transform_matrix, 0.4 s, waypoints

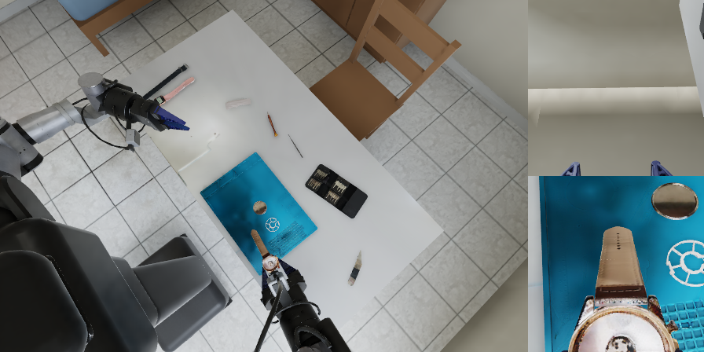R 325 -186 103, 12 76 -64, 99 -16 -1, 50. L 372 281 210, 47 -88 0, -1 0 -100, 36. Camera 355 -120 892, 15 20 -97, 78 -62 -1
right matrix: 0.105 0.987 0.118 0.325 0.627 -0.158 0.763 -0.186 0.772 -0.006 -0.635 0.103; gripper: 0.050
left matrix: -0.881 -0.006 0.473 0.372 -0.473 0.000 -0.881 0.281 0.005 -1.000 -0.002 0.210; gripper: 0.036

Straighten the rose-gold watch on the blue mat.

right matrix: 0.023 0.999 0.033 0.330 0.608 -0.040 0.793 -0.076 0.793 0.002 -0.609 0.063; gripper: 0.009
left matrix: -0.881 -0.005 0.473 0.372 -0.473 0.000 -0.881 0.281 0.005 -1.000 -0.003 0.210; gripper: 0.037
